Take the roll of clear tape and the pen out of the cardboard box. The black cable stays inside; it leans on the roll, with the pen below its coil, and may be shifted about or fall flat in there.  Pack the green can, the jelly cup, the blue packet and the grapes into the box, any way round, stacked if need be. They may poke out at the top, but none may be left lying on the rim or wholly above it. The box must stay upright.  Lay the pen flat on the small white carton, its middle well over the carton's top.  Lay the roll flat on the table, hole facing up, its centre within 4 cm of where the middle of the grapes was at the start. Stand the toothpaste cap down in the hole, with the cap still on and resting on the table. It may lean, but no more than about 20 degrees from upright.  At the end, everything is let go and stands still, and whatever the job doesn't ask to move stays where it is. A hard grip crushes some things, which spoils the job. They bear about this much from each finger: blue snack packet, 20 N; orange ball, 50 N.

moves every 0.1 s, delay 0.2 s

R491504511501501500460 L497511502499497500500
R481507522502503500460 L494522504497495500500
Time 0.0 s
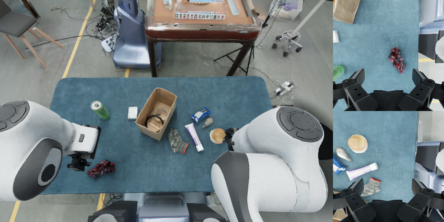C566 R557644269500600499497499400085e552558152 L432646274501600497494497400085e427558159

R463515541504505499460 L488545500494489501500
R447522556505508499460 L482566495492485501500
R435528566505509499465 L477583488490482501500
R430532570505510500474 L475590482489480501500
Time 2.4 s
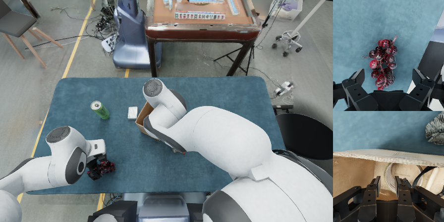C566 R498693340509597523467524409026e542570239 L420698263503597476533476409085e428551197

R498501505
R499502503
R499503503
R499503502
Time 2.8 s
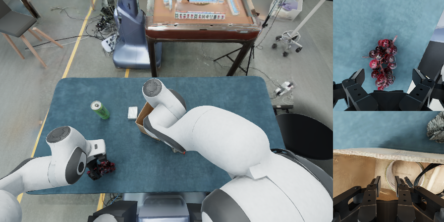C566 R498692341509597524467526409026e542571240 L420698263503597476533476409085e428551197

R499503501
R499503501
hold
hold
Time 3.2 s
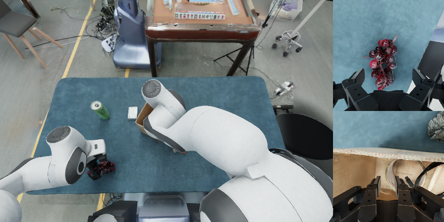C566 R497693341509596525466526410026e541571240 L420698263503597476533476409085e428551197

hold
hold
hold
hold
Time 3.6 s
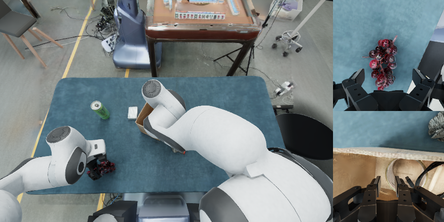C566 R497693341509596525466526410026e541572241 L420698263503597476533476409085e427551198

R500508504 L500507502
R500517509 L499514504500501500500
R501526511 L500522503
R502533511 L500528501499502499500
R502533508 L501529498499503499500
R503531505 L501527497499503499500
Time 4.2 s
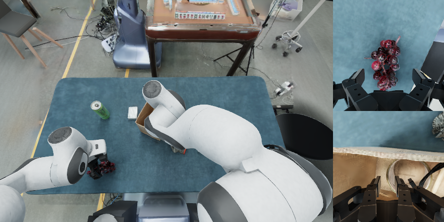C566 R498698343509596525466527410026e541574243 L419702264503597477533477408085e427551202

R501519503 L501519496499503499460
R500509502 L502512497499503499460
R499501502500500500474 L502505498500503499460
R499498502500500500474 L501502500500502499460
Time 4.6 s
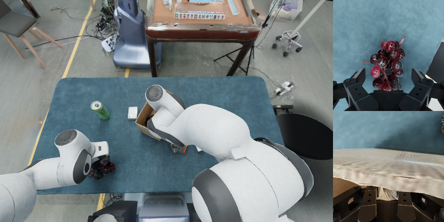C566 R499706344509597524466526409026e540578247 L419708263503597476532476408073e426552210

R500498502500500500478 L501500500500502499460
R501499500500500500486 L501500500500502499460
R500494496499500500487 L502486496500502499460
R500487494499501500489 L502472492500502499460
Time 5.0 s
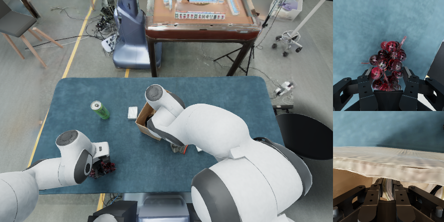C566 R498705345509596525467527410011e540578247 L419708263503597476532476408048e426552209

R499478493499501500489 L499460493501507499460
R497468492498501500489 L497451494502511498463
R496462488 L478450498504521497472
R497460484497500499491 L460452500505529496479
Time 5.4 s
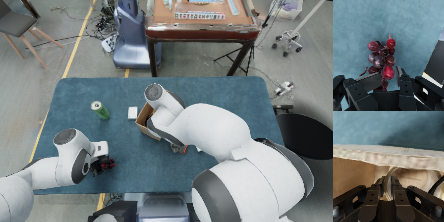C566 R497702346508596527466528410009e540577245 L419702263502597476528477407021e427551203

R496463479497500499492 L438452503506539495488
R496467473496499499492 L425452505506545494500
R495473466496499499492 L418450508506549494500
R494478461496499499492 L417449510506551494500
